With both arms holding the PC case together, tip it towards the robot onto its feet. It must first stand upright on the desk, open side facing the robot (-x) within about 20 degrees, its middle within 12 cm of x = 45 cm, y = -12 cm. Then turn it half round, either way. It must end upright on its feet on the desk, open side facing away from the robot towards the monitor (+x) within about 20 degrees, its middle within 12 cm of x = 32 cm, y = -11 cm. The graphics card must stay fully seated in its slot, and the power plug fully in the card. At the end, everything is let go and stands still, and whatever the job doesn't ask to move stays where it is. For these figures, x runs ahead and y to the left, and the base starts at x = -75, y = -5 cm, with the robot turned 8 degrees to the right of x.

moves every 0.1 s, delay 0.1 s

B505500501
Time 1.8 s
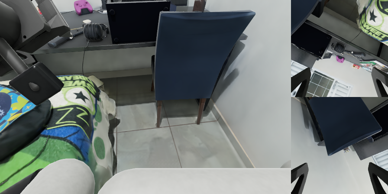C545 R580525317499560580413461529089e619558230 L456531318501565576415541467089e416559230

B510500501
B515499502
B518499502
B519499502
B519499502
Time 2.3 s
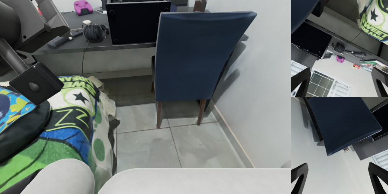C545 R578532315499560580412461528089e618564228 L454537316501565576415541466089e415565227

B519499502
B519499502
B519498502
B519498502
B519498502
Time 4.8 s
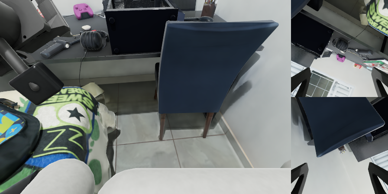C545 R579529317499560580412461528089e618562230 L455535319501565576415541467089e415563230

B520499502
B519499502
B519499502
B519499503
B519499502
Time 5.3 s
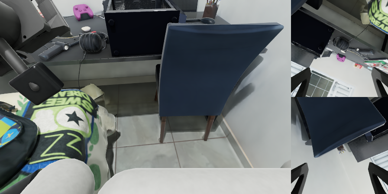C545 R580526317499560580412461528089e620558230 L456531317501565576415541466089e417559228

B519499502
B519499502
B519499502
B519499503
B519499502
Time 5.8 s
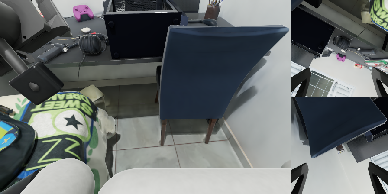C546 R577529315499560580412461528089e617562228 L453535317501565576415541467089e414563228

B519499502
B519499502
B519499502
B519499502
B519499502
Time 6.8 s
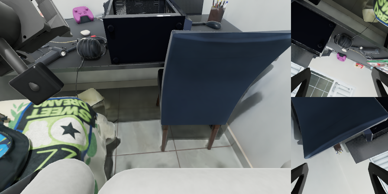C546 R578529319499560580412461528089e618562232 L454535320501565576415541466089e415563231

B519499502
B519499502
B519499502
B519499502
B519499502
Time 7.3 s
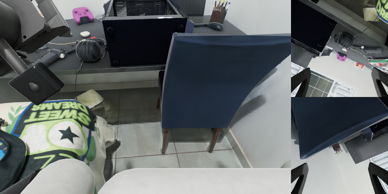C546 R579531316499560580412461528089e618564229 L455537317501565576415541466089e415564228

B519499502
B519499502
B519499502
B519499502
B519500502
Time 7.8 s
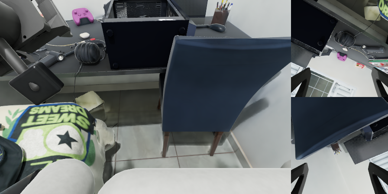C545 R576524314499560580413461529089e615557227 L452530316501565576415541467089e412558227

B520500503
B520500503
B520500502
B519500502
B519500502
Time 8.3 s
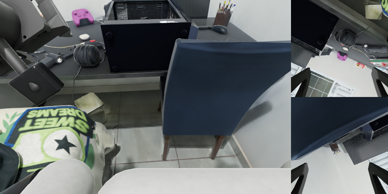C546 R578524320499560580412461528089e618557234 L454530321501565576415541466089e415558232

B519500502
B519500502
B519500502
B519500502
B519500502
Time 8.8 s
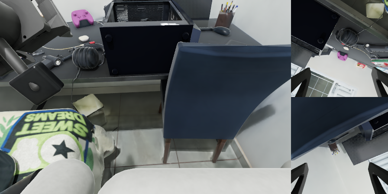C546 R579528317499560580412461528089e619560230 L455533318501565576415541466089e415561229

B519500502
B519500502
B519501503
B519501502
B519501502
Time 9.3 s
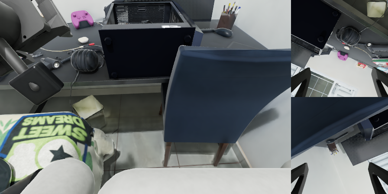C546 R578528318499560580412461528089e618561232 L454534320501565576415541467089e415562231

B519500502
B519500502
B520500502
B520500502
B520500502
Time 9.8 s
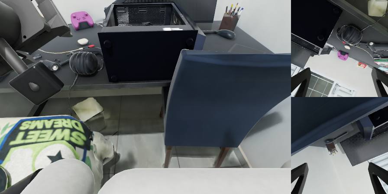C546 R579528320499560580413461528089e618560233 L455533322501565576415541467089e415561233

B519500503
B519500503
B519500502
B519501502
B519501502
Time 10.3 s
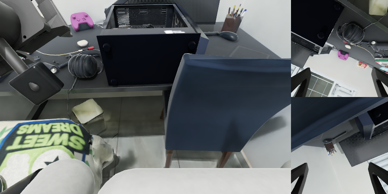C545 R577528319499560580413461529089e616561232 L453534321501565576415541467089e413562232

B519501502
B519500502
B519500502
B519500502
B519500502
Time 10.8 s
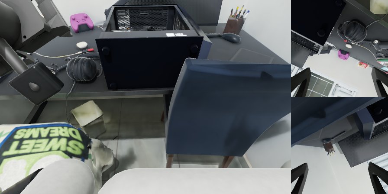C546 R578527319499560580412461528089e618560232 L454533320501565576415541466089e414561231

B519500502
B519500502
B519500502
B520500503
B520500502
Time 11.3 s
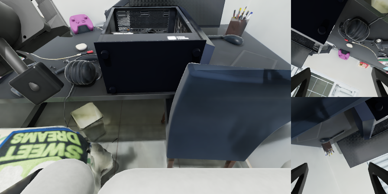C545 R580526314499560580412461528089e619559228 L455532315501565576415541466089e416559226

B520500502
B519501502
B519501502
B519501502
B519500502
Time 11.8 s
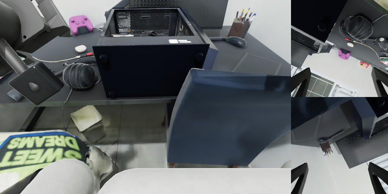C546 R577529318499560580412461528089e617562231 L453535318501565576415541466089e414562229

B519500502
B519500502
B519500502
B519500503
B519500503
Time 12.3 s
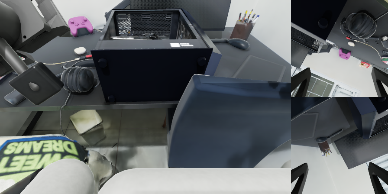C545 R580531320500560580413461529089e619564233 L456536322502565576415541467089e416564234

B519500502
B519500502
B519500502
B520501502
B520501502
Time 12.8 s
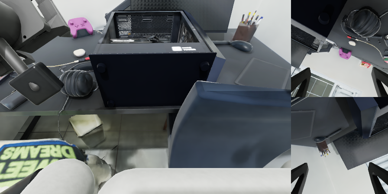C546 R575527318499560580413461529089e614560231 L451533320501565576415541467089e411561232

B520501502
B519500502
B514500502
B509500501
hold
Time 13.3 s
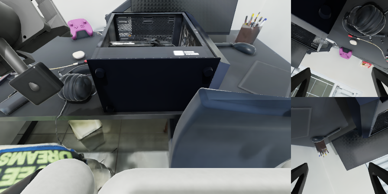C545 R581527317500560580413461529089e619560230 L457533320502565576415541468089e416561231

hold
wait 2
B505500506
B509499511
B512499516
B511499512
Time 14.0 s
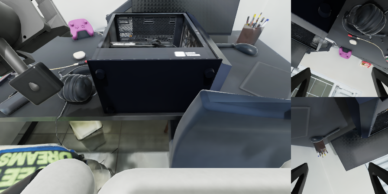C546 R574527315498560580412461528089e614559228 L450532315500565576415541466089e411560226

B507499507
hold
hold
hold
hold
R498500506498499499500 L501498506498501501466
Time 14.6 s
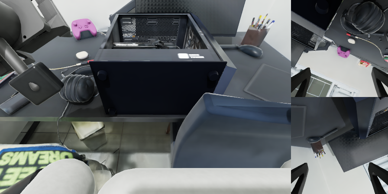C546 R578524318499560580412461528089e619555233 L454530319501565576415541466089e414556232

R496499513497498498500 L502496513497503502466
R492498525494495496500 L505493524494506504479
R489496532492494495500 L506491531493507506500
R490497526494495496500 L506492525495506506500
R489497525494495495500 L506493525495506506500
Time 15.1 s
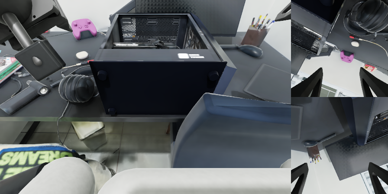C546 R574524329496568573409468525089e622545243 L457527329504572569411534471054e411546242

R490497530493495495500 L505493530494506506500
R487497536492493494500 L506492535492506506500
R485497535493492493500 L509492534493508507500
R486496535493493494500 L508492534493508507500
R485496535493493494500 L509493535494507507500
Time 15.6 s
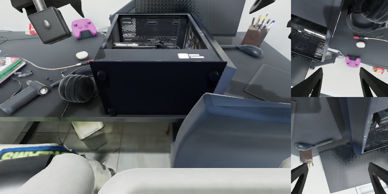C546 R570524345495578563405478520089e621530257 L458524345504580559405522477054e411530256

R489497521496495496500 L508494521497505504500
R489499521496496496500e491471517 L507498521497505503500
R489500528495495496500e486465521 L506500528495506503500e513467520
R488498532495495495500 L507501533494505504500e518461523
R485500529496494495500 L510501529496506506500
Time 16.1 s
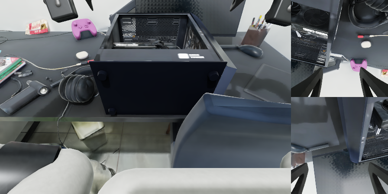C546 R566525359496584554402486515089e615515270 L460526359504586550403514483054e417516269

R486509531495494495500 L510502530497506505500
R488515533494495495500 L507514533495505504500
R491510520496497497500 L505514520496503503500
R491514519496497497500 L505514520496503503500
R491517525495496497500 L506516525496504503500
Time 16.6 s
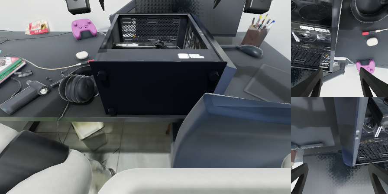C546 R561527371498587549401492510089e605506280 L463528370503589546401509489054e426507279

R490521532494496496500 L506519532495504504500
R491517519496496497500 L507517518496504503500
R491515517497497498500 L505515518497503503500
R493514519496497498500 L505514519497504502500
R493516521496497497500 L505515521497503502500
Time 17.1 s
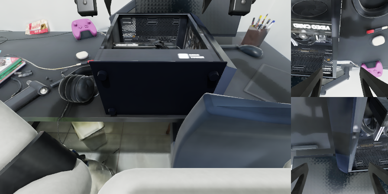C546 R557533383498590543400496505089e595504291 L464533382502591542400504495054e436505290

R491517515496496498500 L506517515496503502500
R492513512497497499500 L503513513497502502500
R497508507 L502507508
R496507505498499499500 L504506506
R496506505 L502506506499501501500e511497506
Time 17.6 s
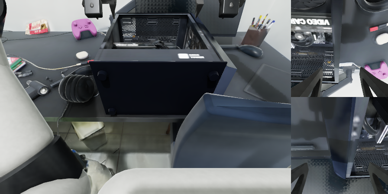C546 R555538390500592540400499502089e584505299 L466538389501592538400502498054e446507298

R496507506498499499500 L501507506e514497507
R496508505 L502505505499502502500
R496507505498498500500 L504501506
R497506505 L502502506498501500500
R497501505 L501502504e498478502
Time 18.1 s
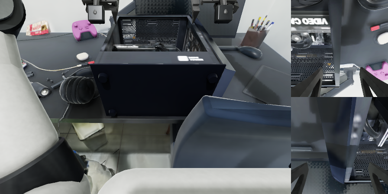C545 R556549390501593538400501502089e583513299 L468549390500593537400499501054e449514300

R498498503e501484501 L501497503e498479499
R499497501e500487500 L502495500
L500493501
R501496502 L499497501
R500496501 L499499501
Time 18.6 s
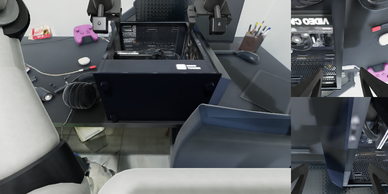C546 R554556391500593536400500500089e583515301 L468555390499594535400499500054e450514299

R500497501
R500497501
R500498501
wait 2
R500505502 L500505503
R500512504 L500512505
R500523507 L500524509
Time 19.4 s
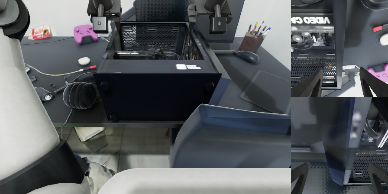C546 R555555392500593538400500500089e584515301 L467556391499593536400500499054e449515300

R501531508 L503529510
R501527505e503497504 L504522507e500490504
R500520502e503488503 L504515504e499482503
R499513503 L504509505
R500510504 L504507506
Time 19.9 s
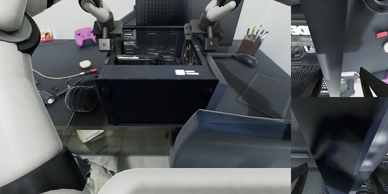C546 R552572395501592539400501500089e582522302 L464573394499593537400499498054e445521300

R499509500498500500460 L503506502499501500460
R500506498497500500460 L500502500499501500460
R500500500500500500460 L500500500500500500460
R500500500500500500460 L500500500500500500480
R501501499500500500460 L497500502501499500489
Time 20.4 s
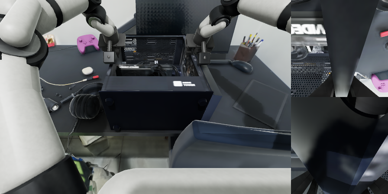C546 R554586396500592538400500501052e584530303 L468585396500594535400500501012e447529303

R501501499500500500460 L498495500500499499489
R501501500500500500460 L497496500500499499489
L496496500e499503499
L496497500
L495497501
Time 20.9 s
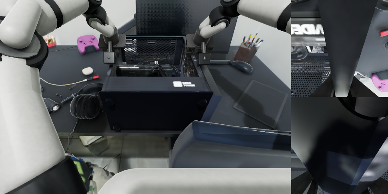C546 R554586396500592538400500501052e584530303 L468586396500593535400500501012e447530303

L496496501
L496496501
R501498499 L497493501
R501496499 L497492501
R501492499499501500490 L497489500
R501487500498501500490e500479500 L497484501e499467498
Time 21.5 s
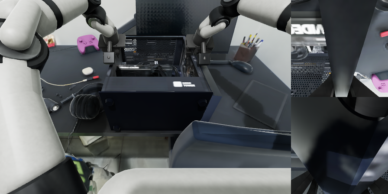C546 R554586396500592538400500501052e584530303 L468586395501594535400500501012e447528303

R501488500e501478500 L498482501501500501490e499460499
R502485500 L498479502
R503486502 L498481504
R503487503 L499482505503500500490
R503487505 L499482507504499500490
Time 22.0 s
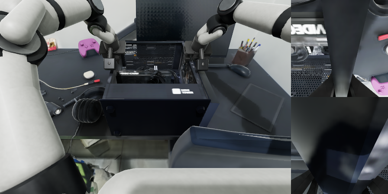C545 R559593397500594535400500499052e591533307 L473592396500595532400500500012e453527306

R503487505 L498482508504499500490
R503487506 L499482508504500500490
R503488506 L498483508504500500490
R503489506 L498484507504499500490
R502489506 L498484507504499500490
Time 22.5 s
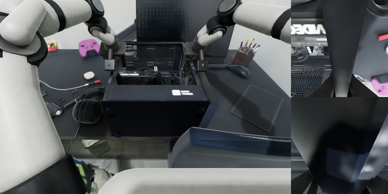C545 R559594397500594535400500499052e591533307 L473593396500595532400500501012e453528306

R502490505 L499484507504499500490
R502490506 L499485507503499500490
R502490506 L499485507503499500490
R502490506 L499486507503499500490
R502491505 L498487506
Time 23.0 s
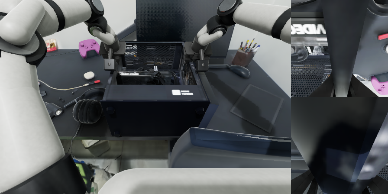C545 R559593397500594535400500500052e591533307 L473592397500595533400500501012e452528306

R502493504 L498489505
R502494504 L498491504
R502495503 L499492504
R502496503 L498493504
R502497502 L498494503
